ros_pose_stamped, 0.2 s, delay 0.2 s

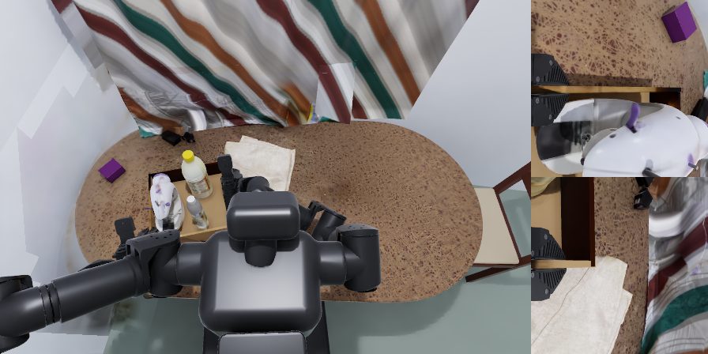R 448 121 86, 71 12 -69, 18 -98 1, 9. L 200 403 103, 60 10 -79, 17 -98 1, 9. Camera -170 -11 1206, 47 0 -88, -2 -100 -1
right_pose: {position: {x: 0.4477, y: 0.1210, z: 0.0860}, orientation: {x: -0.916, y: -0.083, z: -0.391, w: 0.032}}
right_gripper: {position: 0.0089}
left_pose: {position: {x: 0.2002, y: 0.4033, z: 0.1034}, orientation: {x: -0.943, y: -0.084, z: -0.321, w: 0.022}}
left_gripper: {position: 0.0088}

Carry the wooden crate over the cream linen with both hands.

right_pose: {position: {x: 0.4306, y: 0.1458, z: 0.0743}, orientation: {x: -0.915, y: -0.099, z: -0.390, w: 0.039}}
right_gripper: {position: 0.0000}
left_pose: {position: {x: 0.1769, y: 0.4233, z: 0.0885}, orientation: {x: -0.944, y: -0.092, z: -0.315, w: 0.028}}
left_gripper: {position: 0.0000}
